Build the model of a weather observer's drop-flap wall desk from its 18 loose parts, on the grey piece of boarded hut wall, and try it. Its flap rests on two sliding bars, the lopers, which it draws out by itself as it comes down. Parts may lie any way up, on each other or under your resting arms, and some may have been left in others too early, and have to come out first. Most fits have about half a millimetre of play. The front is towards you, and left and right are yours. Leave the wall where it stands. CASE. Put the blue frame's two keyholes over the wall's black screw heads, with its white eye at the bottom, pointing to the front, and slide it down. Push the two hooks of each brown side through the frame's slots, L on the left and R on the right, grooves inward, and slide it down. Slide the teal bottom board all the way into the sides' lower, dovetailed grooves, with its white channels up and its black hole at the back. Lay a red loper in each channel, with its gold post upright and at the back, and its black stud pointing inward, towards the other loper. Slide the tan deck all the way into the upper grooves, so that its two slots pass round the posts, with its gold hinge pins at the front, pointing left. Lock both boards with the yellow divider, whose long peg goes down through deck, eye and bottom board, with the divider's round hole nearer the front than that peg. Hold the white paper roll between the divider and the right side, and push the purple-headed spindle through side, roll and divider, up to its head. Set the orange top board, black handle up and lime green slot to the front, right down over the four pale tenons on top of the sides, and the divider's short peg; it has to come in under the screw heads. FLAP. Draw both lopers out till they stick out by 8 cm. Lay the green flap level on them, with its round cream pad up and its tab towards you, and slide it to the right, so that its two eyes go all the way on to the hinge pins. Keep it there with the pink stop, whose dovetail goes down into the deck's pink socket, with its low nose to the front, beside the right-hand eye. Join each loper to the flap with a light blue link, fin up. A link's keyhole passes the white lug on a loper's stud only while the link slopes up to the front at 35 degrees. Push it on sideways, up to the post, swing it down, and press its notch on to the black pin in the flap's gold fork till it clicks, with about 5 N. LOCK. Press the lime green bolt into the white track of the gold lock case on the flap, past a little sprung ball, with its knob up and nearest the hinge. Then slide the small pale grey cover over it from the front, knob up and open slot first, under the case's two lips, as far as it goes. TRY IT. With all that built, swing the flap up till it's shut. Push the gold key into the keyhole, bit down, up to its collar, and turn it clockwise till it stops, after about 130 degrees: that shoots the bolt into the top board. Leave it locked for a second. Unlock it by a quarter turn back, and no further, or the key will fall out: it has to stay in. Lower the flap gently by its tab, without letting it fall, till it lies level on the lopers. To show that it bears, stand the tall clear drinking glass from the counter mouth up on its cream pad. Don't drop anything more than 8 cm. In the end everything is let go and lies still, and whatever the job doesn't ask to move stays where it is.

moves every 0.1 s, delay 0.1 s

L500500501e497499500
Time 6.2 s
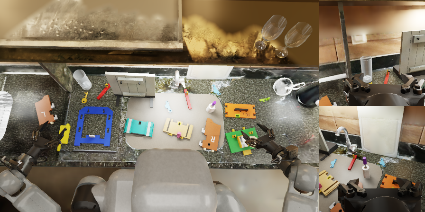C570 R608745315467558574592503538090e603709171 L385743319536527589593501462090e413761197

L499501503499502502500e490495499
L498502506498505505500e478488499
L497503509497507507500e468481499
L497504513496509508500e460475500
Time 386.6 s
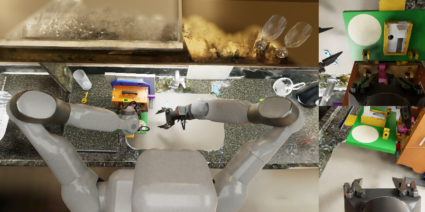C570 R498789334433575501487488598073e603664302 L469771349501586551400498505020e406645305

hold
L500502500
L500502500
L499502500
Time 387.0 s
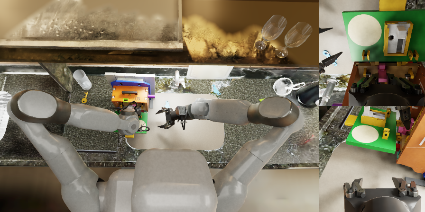C570 R498789334433575501487488598073e603664302 L469771349501586551400498505020e406646305

L500502500
hold
L500502500
hold
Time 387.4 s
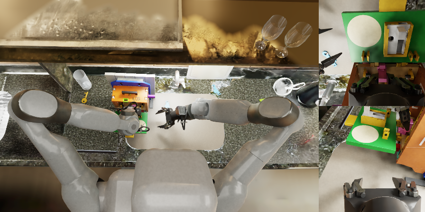C570 R498789334433575501487488598073e603664302 L469772349501586551400498505020e406646305

L499503499
L499505499
L499504499
L499503499
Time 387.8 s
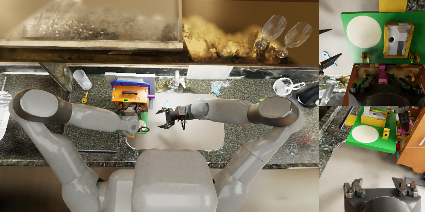C570 R498789334433575501487488598073e603664302 L469773349501586551400499505020e406647306

L499502499
L499502499
L499503499
L499503499
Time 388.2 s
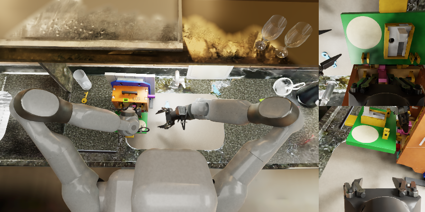C570 R498789334433575501487488598073e603664302 L469774349501586551400499505020e406647306

L499503499
L499502499
L499502498
L499502498
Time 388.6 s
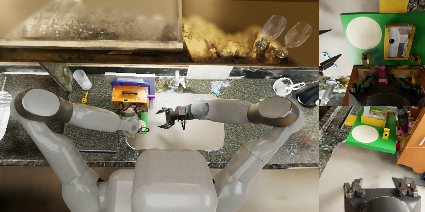C570 R498789334433575501487488598073e603664302 L469774349501586552400499505020e407647307

L499502498
L499502499
L499502499
L499502498
L499502498
L499501499
L500500500500500500490
L500500500501500500514
L500501500500500500510
L499501499500500500507
hold
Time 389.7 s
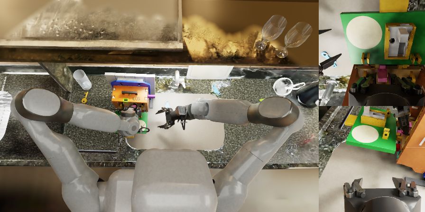C570 R498789334433575501487488598073e603664302 L469774349502585552400499505029e407647307

hold
hold
L500493497
L500485494
L501469491
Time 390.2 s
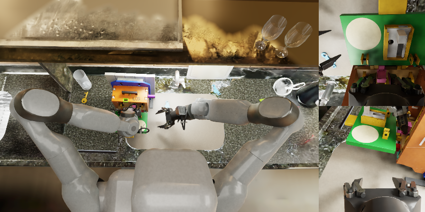C570 R498789334433575501487488598073e603664302 L469773348501585552400499505029e406646305

L501459487
L502462485
L501470484
L500473483
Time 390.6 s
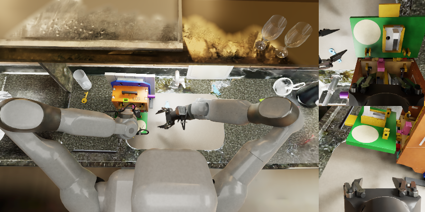C570 R498789334433575501487488598073e603664302 L468759343501586552400499504029e401639296

L500473483
L501483490
L501494497
L500499500
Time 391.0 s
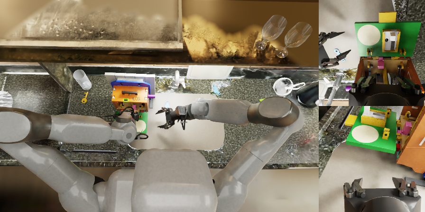C570 R498789334433575501487488598073e603664302 L468752337502585552400499505029e397636289

hold
R500500500501499500500e499499500
R500500499503495498500e497497501
R501501497505491496500e494495502
R501500497508487495500e491492503
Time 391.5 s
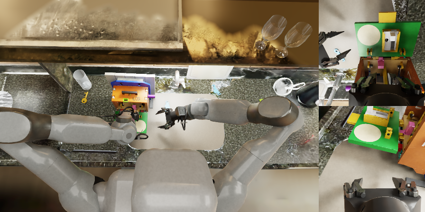C570 R499790334435576500482485597073e602663303 L468752337501585552400499505029e397636289

R502500497511483494500e488489504
R504501497513479492500e485487505
R506503497514476490500e483485505
R508503498514474490500e481484505
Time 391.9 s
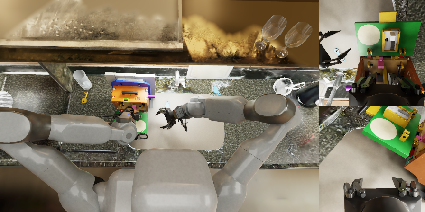C570 R500791333443582497456473585073e598659304 L468751337502585552400499505029e397635289

R510502501515473489500e480483504
R515502506517472487500e478481503
R515501509517471486500e477481502
R516500511516471486500e477482502
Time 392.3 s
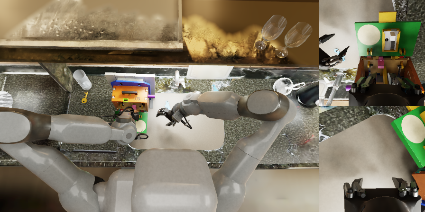C570 R506792334460592498422467552073e590652306 L468751337502585552400499505029e397635289

R516498515515472486500e477482501
R517496519515473485500e477482500
R516493521515475486500e478483499
R514492522514477487500e480485498
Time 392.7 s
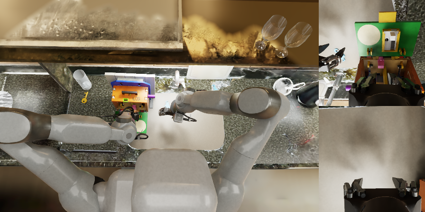C570 R513792341478597507403478509073e581646306 L468751337502585552400499505029e397635289

R512491520512479487500e482487498
R509491518510482489500e484489498
R506492516509486491500e487491498
R504493511506490494500e490493498
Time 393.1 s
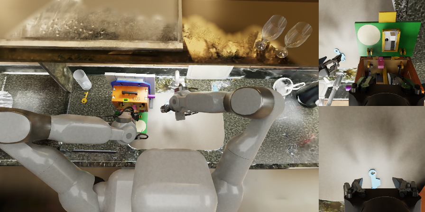C570 R518788350491597520402495479073e574641305 L468751337502585552400499505029e397635289

R502496505503494496500e494495499
R501498502501497498500e497498499
hold
hold
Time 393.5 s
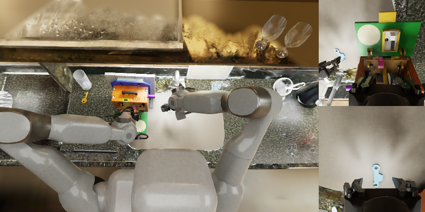C570 R519787352494597524404501471073e572639305 L468751337501585552400499505029e397635289

hold
hold
R500500500500500500460
R500500500500500500460
R500500500500500500460
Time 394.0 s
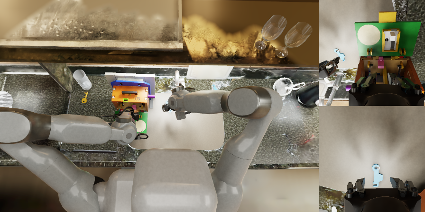C570 R519787352494597524404501471052e572639305 L468751337501585552400499505029e397635289

R500500500500500500479
R500500500500500500491
hold
hold
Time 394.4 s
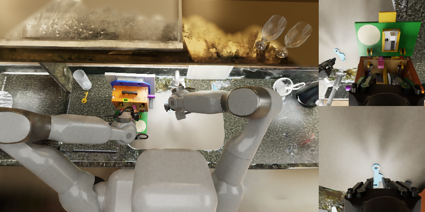C570 R519787352494597524404501471023e572639305 L468751337501585552400499505029e397635289

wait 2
R500502500
R500504501
R500505501e512511504
R500505501e515513504
R499506500
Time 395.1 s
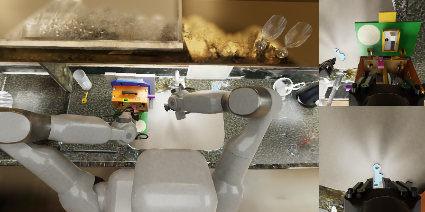C570 R519788353494597524405502470023e573641306 L468751337501585552400499505029e397635289

R500506500501500501500
R501505501
R501506498
R501505499e510510503
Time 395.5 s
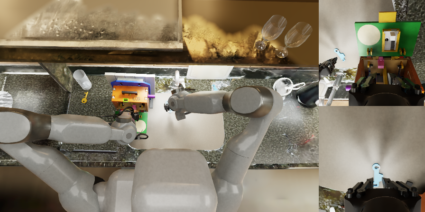C570 R518790353493597525405501470023e576644307 L468751337501585552400499505029e397635289

R501505499e512511503
R499505500
R500505500
R500505501
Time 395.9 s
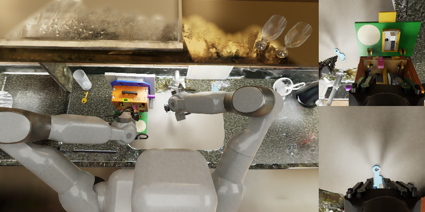C570 R518792353493597525405501470023e578647308 L468751337501585552400499505029e397635289

R500505501
R500505501
R500506501e506509503
R500506501e507510503
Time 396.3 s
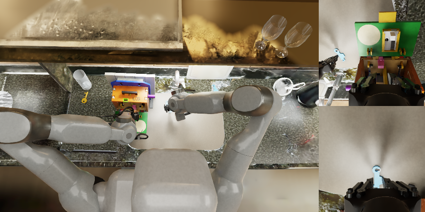C570 R518793354493597525405501470023e578648309 L468751337501585552400499505029e397635289

R500506500
R500505500
R500505501
R500505501
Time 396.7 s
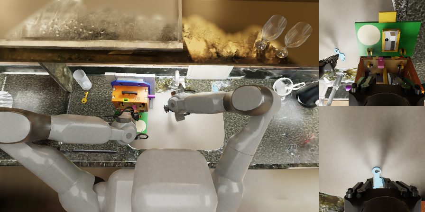C570 R518795354493597525405501470023e579651311 L468751337501585552400499505029e397635289

R500504500
R500504500
R500504501e504507502
R500505501e505508502
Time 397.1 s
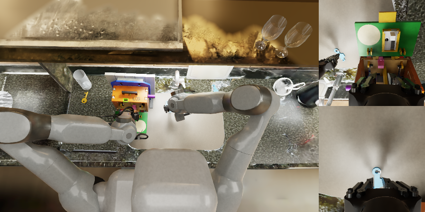C570 R518797354493597525405501470023e579652311 L468751337501585552400499505029e397635289

R500505500
R501505500
R501504501
R500505501
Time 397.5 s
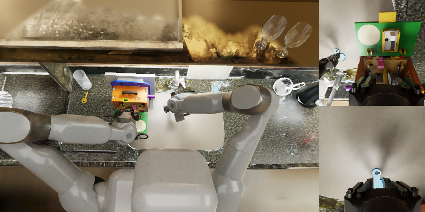C570 R518799354493597525405501470023e579654312 L468751337501585552400499505029e397635289

R500505501
R500505501
R500504501
R500504500
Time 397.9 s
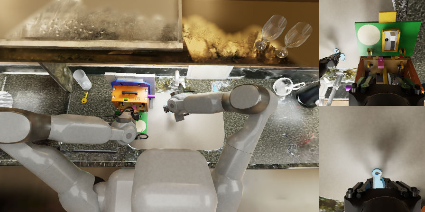C570 R518800355493597525405501470023e579655313 L468751337501585552400499505029e397635289

R501504499e504506501
R501504499e505507501
R500504500
R500504500
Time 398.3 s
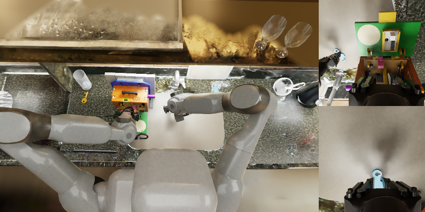C570 R518801355493597525405501470022e580657313 L468751337501585552400499505029e397635289

R500500500
hold
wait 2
R500501500500500500484
R500501500500500500484
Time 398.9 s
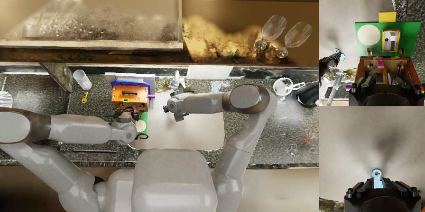C570 R518801355493597525405501470019e580657313 L468751337501585552400499505029e397635289

R500500500500500500490
R500500500500500500493
R500500500500500500493
R500500500500500500493
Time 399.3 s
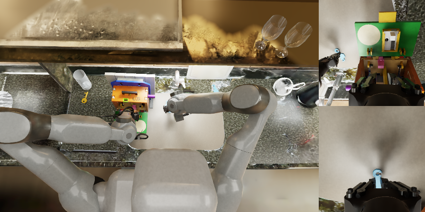C570 R518801355493597525405501470014e580657313 L468751337501585552400499505029e397635289

R500498500
R500495500
R500488500
R500482500
R499466501
R499453501
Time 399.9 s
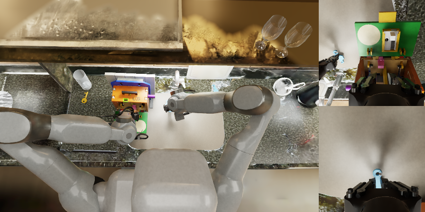C570 R518796354494597524405501470014e581654311 L468751337501585552400499505029e397635289

R498466504
R499487503
hold
hold
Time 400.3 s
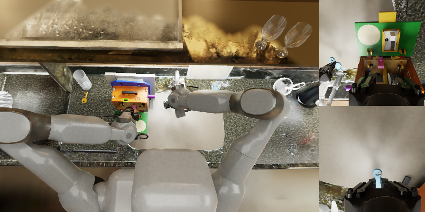C570 R518786355493597525405501470014e584648306 L468751337501585552400499505029e397636289

hold
hold
R500495496502492502490 L506497502496500494491
R499490492504485505490 L511494503493499487491
R501489490503484506490 L513491507494498484494
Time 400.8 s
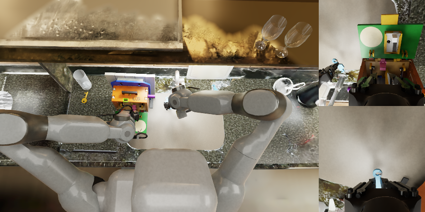C570 R517785354489596526408500462014e586647305 L470751337507587548400505505024e394637287

R502489490503484506490 L514493505494499484500
R502492495502490504490 L508496504496499491500
R502493494502491503490 L507498503497499491500
R499491493503487504490 L513499500496500487500
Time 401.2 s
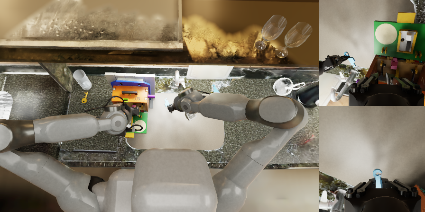C570 R517781351477594527417496444014e596647298 L475748338523588542403524503021e383644282

R500493493502490504490 L509501501497500490500
R501494496502492504490 L508503500498500492500
R501493494502490504490 L512505498498500490500
R501493494502489504490 L513506496498501489500
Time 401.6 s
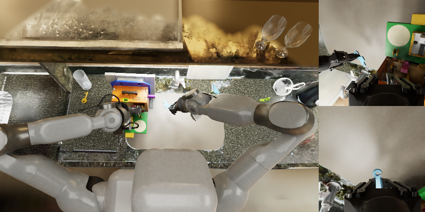C570 R517778348468591525428494431014e602648294 L480748338537584539408539503021e377650280

R501495497501494502490 L507505497499501493500
R502496497501495502490 L506506496500500494500
R500495496502492503490 L510507495500500492500
R501494496502492503490 L512509493499501492500
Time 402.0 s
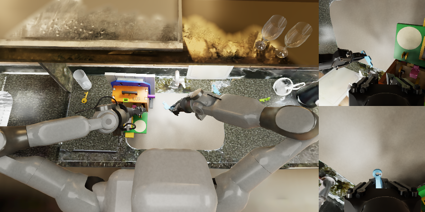C570 R517776346461589523437493423014e606649290 L485750337547579539414550504021e374656279

R500494496502492503490 L511508495500501492500
R500494496502492503490 L511508495500500492500
R501494496502492503490 L511509494500500492500
R501494498502492503490 L512509494500500491500
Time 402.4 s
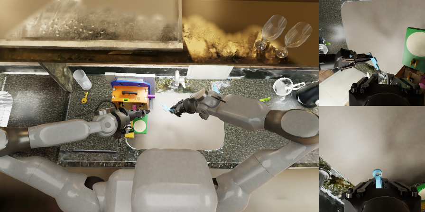C570 R517774344455587520448492415014e610650287 L490752336557572539420560505021e372661280

R501494498502492503490 L512510495499500491500
R501496500501495501490 L507508496499500495500
R502496500501495502490 L506507498500499495500
R501494498502492502490 L510506498500499493500
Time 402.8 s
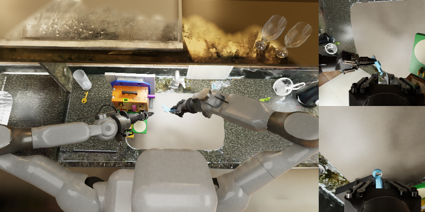C570 R517772342450585517458492410014e612650285 L495754334565565539427569505021e371666282

R502494498502492502490 L510508495499499492500
R501494498502493503490 L509507497499499493500
R501497500502495502490 L505507498499500495500
R501497499501495501490 L506505500499500495500
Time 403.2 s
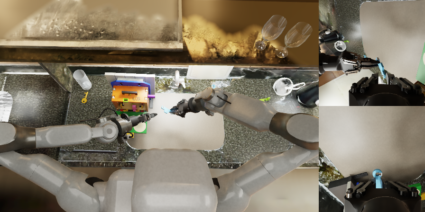C570 R517770341445583513468494405013e613651283 L499756333571558540435576505021e371670284

R501496498501494502490 L506505500499499495500
R501496499502495502490 L506505499499498495500
R502497499502496502490 L507504499499499495500
R501497499501495501490 L507503499500500495500
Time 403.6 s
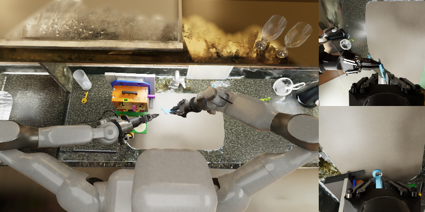C570 R517768339442581510476495403013e614651283 L502758333575553540441581503021e371673286

R501497500501496501490e498498501 L505503501500499496500
R501497500501496501490 L504503500499499497500
L503502500
R501499501501498500490 L503502501500500498500
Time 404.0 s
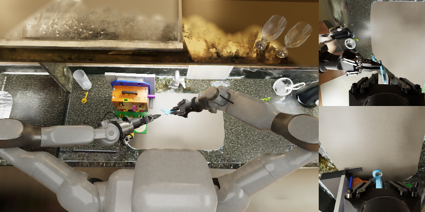C570 R517767339440580507482495402013e614651282 L504758332577549540446584502021e371676288

R500498499501496501490 L504501501500499496500
R501498499501496501490 L504502501499499496500
R501498500501496501490 L505503499499499497500
R501498499501496501490 L505502500500499497500
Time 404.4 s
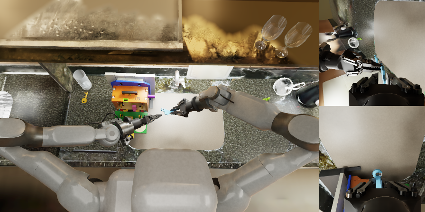C570 R517766338439579505487496401013e614651282 L505758332579546541450586501021e372678289

R501498499501497501490 L505502499499500496500
R501498498501496501490 L504502501499499496500
R501498499501496501490 L504503501499499497500
R501498500501497501490 L505503500500499497500
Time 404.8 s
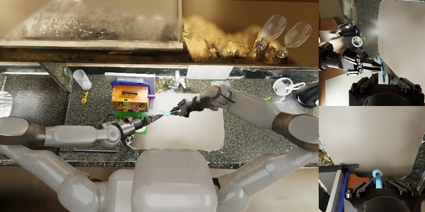C570 R517765337437578503493498400013e614651282 L507759332581542541455589499021e372680290

R501499499500497501490 L503502501
L502502500
Le498504499
Le498504498
